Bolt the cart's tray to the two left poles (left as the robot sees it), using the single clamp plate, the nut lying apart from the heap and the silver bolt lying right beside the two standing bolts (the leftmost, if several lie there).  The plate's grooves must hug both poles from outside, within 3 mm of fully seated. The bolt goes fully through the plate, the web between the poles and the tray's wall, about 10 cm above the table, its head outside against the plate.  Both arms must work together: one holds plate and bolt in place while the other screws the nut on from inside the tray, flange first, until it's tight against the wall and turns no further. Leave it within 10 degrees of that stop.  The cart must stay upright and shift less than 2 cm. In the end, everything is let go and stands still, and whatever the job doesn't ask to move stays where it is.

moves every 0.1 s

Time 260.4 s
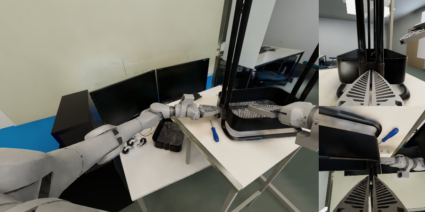C536 R587588357463537585408498461007e626552200 L572610385600507501501501400003e442571319 E513536

R502504513505484479500
R502502514505483479500
R502501515506483478500
R502500515506484478500e505496527
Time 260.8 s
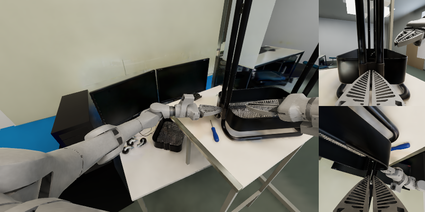C536 R588590362456545578424528441007e629549210 L572610385600507501501501400003e442571319 E513536

R502501514506484479500e504495527
R504493517507483478500
R502498515506483478500
R506486522509482475500e505511534
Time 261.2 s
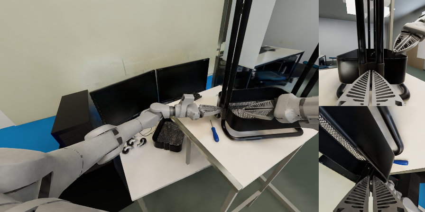C536 R587597363453554570447545429007e630550218 L572610385600507501501501400003e442571319 E513536

R508477528512479472506e506510540
R509477530513477470500e504513545
R509477531513475468500e500520550
R505484536512477470500e496525555
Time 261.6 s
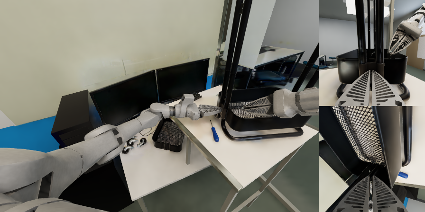C536 R589598367454561564475560424007e630555228 L572610385600507501501501400003e442571319 E513536

R500492540511480473500e493525556
R493501543508486481500e490522553
R489504543506493490500e491513543
R489506532504499497500
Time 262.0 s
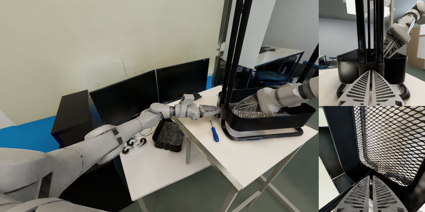C536 R586605380457567560501567426007e628563243 L572610385600507501501501400003e442571319 E513536

R492511522501501499500
R496512514
R499503512
R501502508
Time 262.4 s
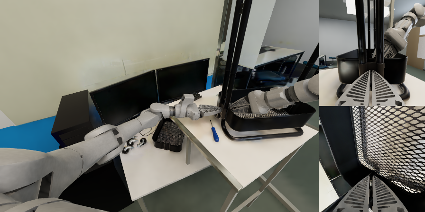C536 R582610384457567560501567426007e627562247 L572610385600507501501501400003e442571319 E513536

R502502505
R504501504
R504501503e503491502
R505501503e503491502
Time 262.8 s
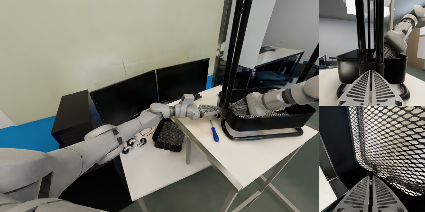C536 R582612384458568560501567426007e628561248 L572610385600507501501501400003e442571319 E513536

R506493505
R503496503
R503500501
R503500501
R502500500
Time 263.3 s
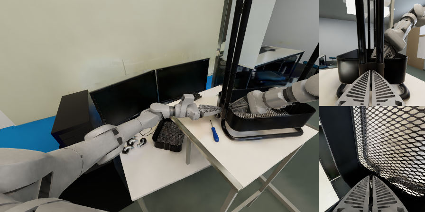C536 R583611385458567561501567426007e628560248 L572610385600507501501501400003e442571319 E513536

hold
hold
hold
hold
R499500500499500499500
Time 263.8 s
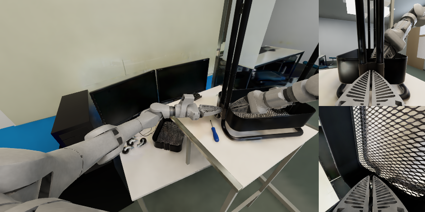C536 R583611385459568561501567426007e628560248 L572610385600507501501501400003e442571319 E513536

R498500500499501498500
R497500500500501498500
R498501499500501498500
R499501500500502498500e503492499
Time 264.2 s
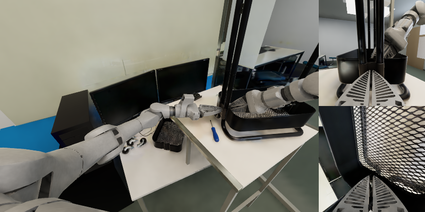C536 R582611385461569561501566425007e628559248 L572610385600507501501501400003e442571319 E513536

R499502500500502498500e503491499
R501493503
R500495502
R498500500
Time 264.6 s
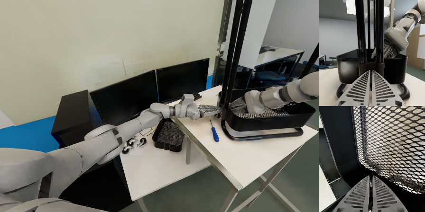C536 R581611385463569562501567426007e629557248 L572610385600507501501501400003e442571319 E513536

R498500500
R498500500
R497500500
R497501500e502494501
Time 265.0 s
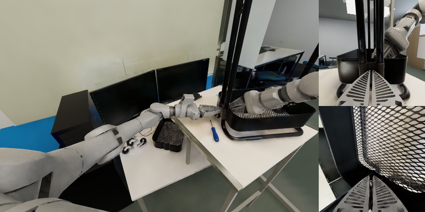C536 R580612384463569562501567425007e629557248 L572610385600507501501501400003e442571319 E513536

R497501500e502493501
R500493503
R500494503
hold
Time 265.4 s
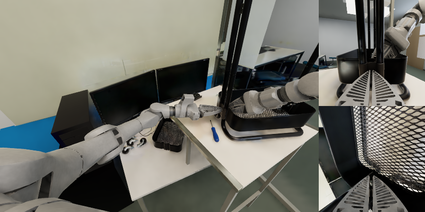C536 R580611385463569562501567426007e630555248 L572610385600507501501501400003e442571319 E513536

hold
hold
R499501500
hold
hold
hold
hold
hold
R499500500
R498500500
hold
hold
hold
hold
R500500500
R501500499
R500500499
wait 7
R499500500
R498500500
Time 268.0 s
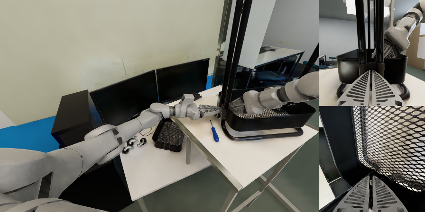C536 R580610385463569562501567426007e630555248 L572610385600507501501501400003e442571319 E513536

hold
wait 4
R499500501
hold
hold
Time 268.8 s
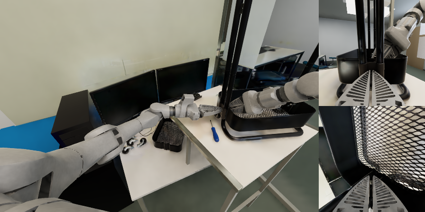C536 R579610385463569562501567426007e630555248 L572610385600507501501501400003e442571319 E513536

hold
hold
R499500500
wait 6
R499500500
hold
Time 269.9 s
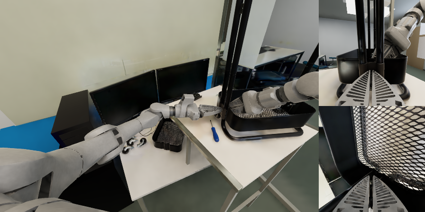C536 R579611385463569562501567426007e630555248 L572610385600507501501501400003e442571319 E513536

hold
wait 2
R499500500498500499500
R499500500496500499500
R499500501494500500500
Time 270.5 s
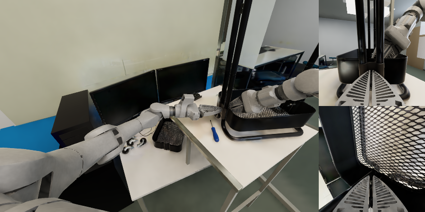C536 R579611385464572559501564423007e629555250 L572610385600507501501501400003e442571319 E513536

R500500501493500500500
R499500501493500500500
R499500501492500500500e498488519
R499500501491500500500e498484520
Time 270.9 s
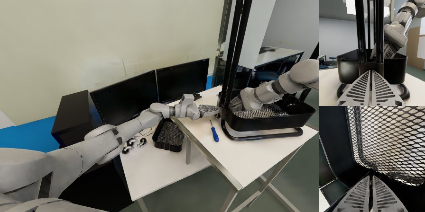C535 R579611385464578551501555417007e628553257 L572610385600507501501501400003e442570319 E513536

R500495502492500500500
R500497501492500500500
R500499501492500500500
R499500502491501500500e494486522
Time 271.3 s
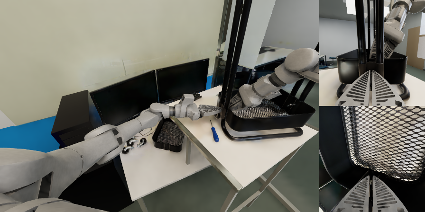C535 R579611385464584541502545411007e625550265 L572610385600507501501501400003e442570319 E513536

R499500502491501501500e494483522
R500496503492500500500
R500498502492499500500
R500497502492499500500
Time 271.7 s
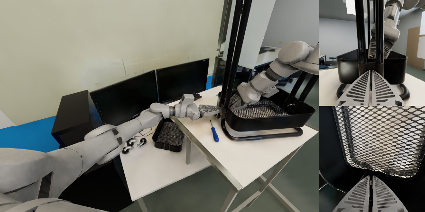C535 R579612385463588531500533406007e623541274 L572610385600507501501501400003e442570319 E513536

R500496503492500499500
R500496503493500499500
R500496503493499499500
R500496503494499499500e485469520
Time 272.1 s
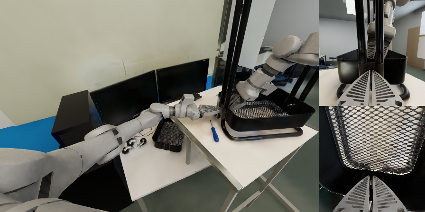C535 R579612385463591521500522402007e618529281 L572610385600507501501501400003e442570319 E513536

R500496503496498498500
R499497503
R499497502
hold
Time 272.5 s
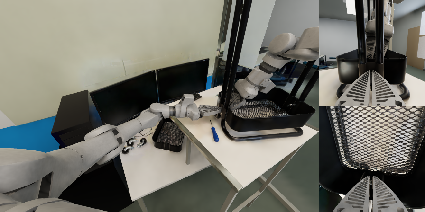C535 R579611385465592518502519402007e615524285 L572610385600507501501501400003e442570319 E513536

hold
hold
hold
R500501501500500501514
R500501501500500501510
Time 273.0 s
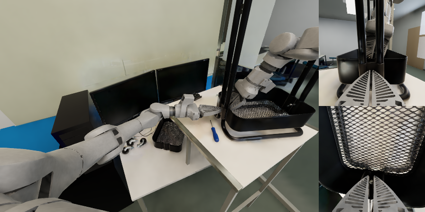C535 R579611385464592518502520402012e615524285 L572610385600507501501501400003e442570319 E513536

R500501500499500500505
hold
hold
hold
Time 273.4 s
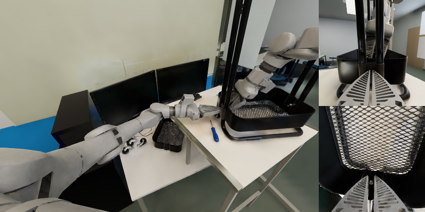C535 R579611385464592517501519402014e615523285 L572610385600507501501501400003e442570319 E513536

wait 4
R501500501501500501500
R501500500
R501500500504500502500
R501500500507499503500
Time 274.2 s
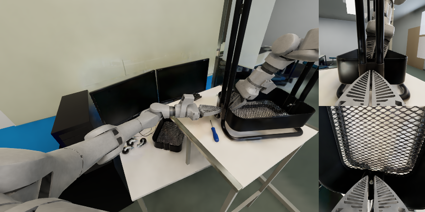C536 R579611385462590521501523403014e617523282 L572610385600507501501501400003e442570319 E513536

R501500500510499505500e517492479
R501500500511499505500e518493476
R500496502513498505500
R500498501514498505500
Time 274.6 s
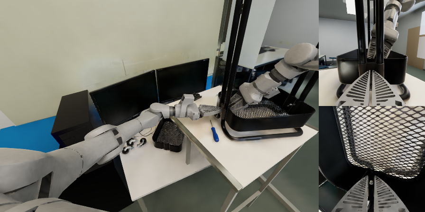C536 R579611385456583535502539408014e624523272 L572610385600507501501501400003e442570319 E513536

R500500500514499505500
R500499500514499505500
R500499500514499504500
R501500499514499502500
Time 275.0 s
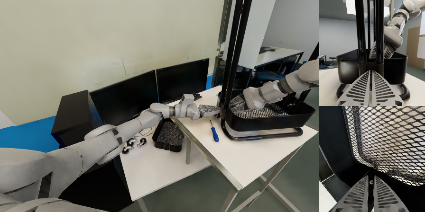C536 R578611385452572550502558418014e629526261 L572610385600507501501501400003e442570319 E513536

R501500499512500501500
R501500499510500501500
R501501499507500501500
R501502499505500501500
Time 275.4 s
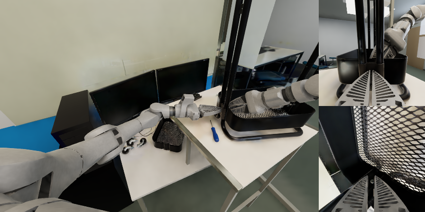C536 R578610385451564559502568427015e632529255 L572610385600507501501501400003e442570319 E513536

R501504499
R501504499
R501504499
R501504499
R501504499
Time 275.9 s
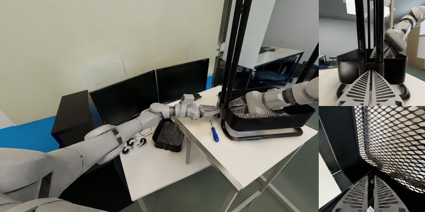C536 R578610385451563560501570428015e632530254 L572610385600507501501501400003e442570319 E513536

R501504499
R501503499
R501503499
R501503499
R501502500
hold
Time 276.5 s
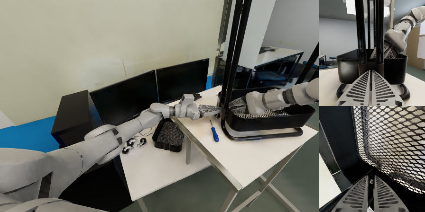C536 R578610385451563560501570428015e632530254 L572610385600507501501501400003e442570319 E513536

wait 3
R500501501500501500491
R500501501500501500491
hold
hold
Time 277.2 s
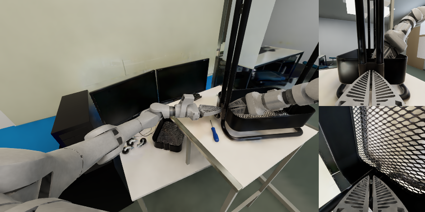C536 R578611385451563560501569428008e632529254 L572610385600507501501501400003e442570319 E513536

hold
R500500501e499492504
R499500501496500500500e498489509
R499498501493499499500
R499499501491499499500
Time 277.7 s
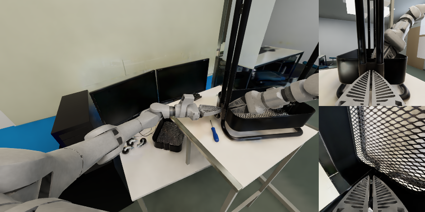C535 R578611385451567556501564423008e631526257 L572610385600507501501501400003e442570319 E513536

R499499501490500500500
R499500501489500500500
R499500501489499499500
R498500501489499499500
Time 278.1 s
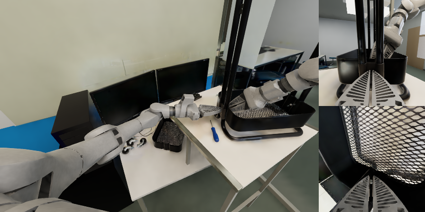C535 R579611385451575544501551414008e628524265 L572610385600507501501501400003e442570319 E513536

R498500502488500500500
R498501502488500500500
R498502502488500500500
R498502502489500500500
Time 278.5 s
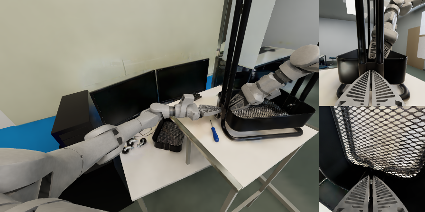C536 R579610385451582531501536407008e623524275 L572610385600507501501501400003e442570319 E513536

R498502502489500499500
R498502501490500500500
R497502501491500500500
R498502502494500500500
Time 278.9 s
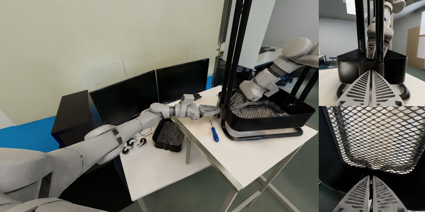C536 R579611385451585520501523403008e617525283 L572610385600507501501501400003e442570319 E513536

R497502502496500500500
R498499501
R497498502
R498499501
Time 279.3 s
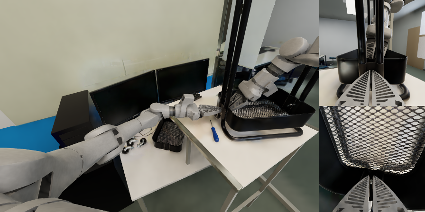C535 R579611385452586517501520402008e614523286 L572610385600507501501501400003e442570319 E513536

R498499501
R498499501
R498499501
R498499501
R498499501
R498499501
R498500501
hold
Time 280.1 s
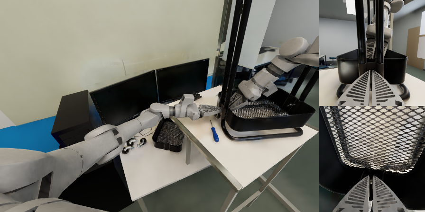C535 R578611385452586517501520402008e614523286 L572610385600507501501501400003e442570319 E513536

hold
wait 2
R500500501
R501500501
R502500501
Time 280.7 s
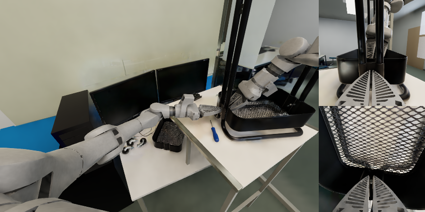C536 R578611385451586517501520402008e613522286 L572610385600507501501501400003e442570319 E513536

R502501501
R502501501
R502501501
R502501500
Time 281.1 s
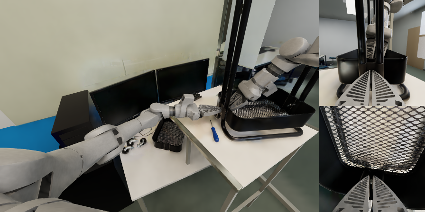C536 R578611385451586517501520402008e613522287 L572610385600507501501501400003e442570319 E513536

R502500500
R502501501
R502501501
R502501500
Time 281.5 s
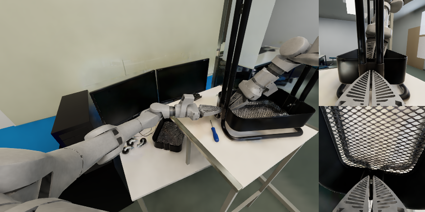C536 R579611385451586517501520402008e613522287 L572610385600507501501501400003e442570319 E513536

hold
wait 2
R501501501
hold
hold
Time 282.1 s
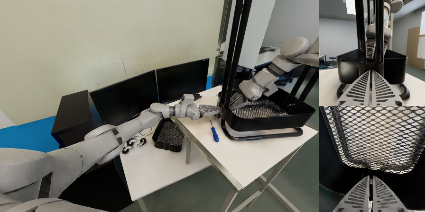C536 R579611385451586517501520402008e613522287 L572610385600507501501501400003e442570319 E513536

hold
hold
hold
R500501500
R498501500 L501501500
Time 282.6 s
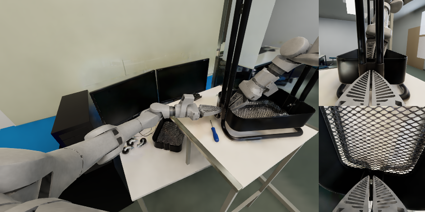C536 R579611385451586517501520402008e613522287 L572610385600507501501501400003e442570319 E513536

R497500500
R498501500
hold
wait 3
R500501500500500500506
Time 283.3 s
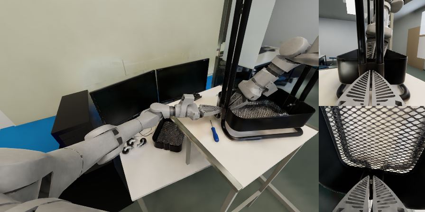C536 R578611385451586517501521402008e613521287 L573610385600507501501501400003e442570319 E513536

R500501500500500500506
R500501500500500500505
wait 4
R501501500
R501501500503500500500
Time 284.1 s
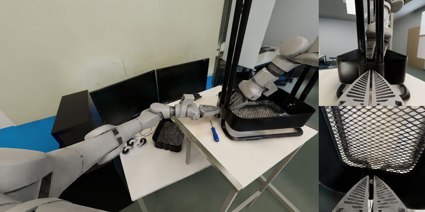C536 R578611385451585518501521402011e614520286 L573610385600507501501501400003e442571319 E513536

R501501500506500500500
R500499500509499501500
R500497500512499501500
R500497500513500501500e517483476
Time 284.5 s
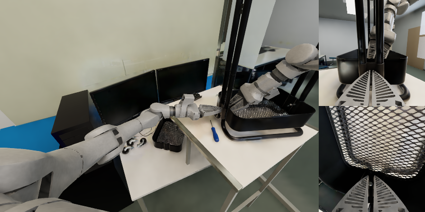C536 R579612385452582530501534406012e619516279 L573610385600507501501501400003e442571319 E513536

R499495501514500501500
R498495501515499501500
R498495500515499501500
R498496500515500501500e517509472
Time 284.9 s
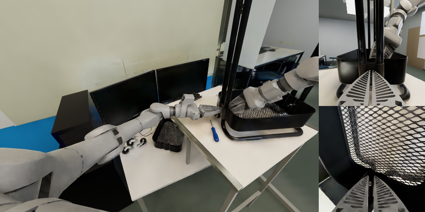C536 R579612385452575546502553415012e624512269 L573610385600507501501501400003e442571319 E513536

R498496501515500501500e517516472
R499497501512501503500
R498497500510500502500
R498498500508500501500
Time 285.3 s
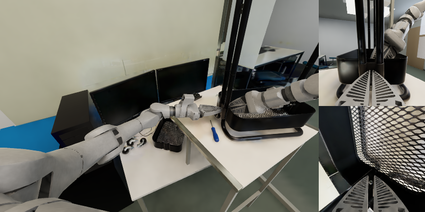C536 R579611385451565558501567426012e629517261 L573610385600507501501501400003e442571319 E513536

R500499500505500501500e506513488
Re504512492
R501503499
R501503500
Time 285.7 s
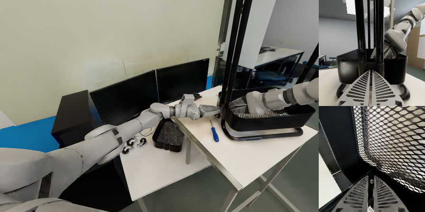C536 R578610385450563560501569428013e630519258 L573610385600507501501501400003e442571319 E513536

R501503500
R500503500
hold
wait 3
R500501500500500500494
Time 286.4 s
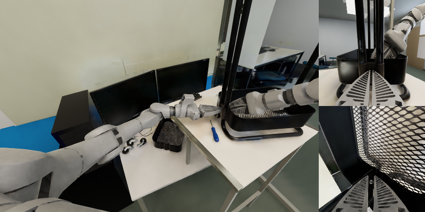C536 R579610385450563560501569428010e630520258 L573610385600507501501501400003e442571319 E513536

R500500500500500500494
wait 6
R499500501
R499500501496500500500
R499501500493500500500
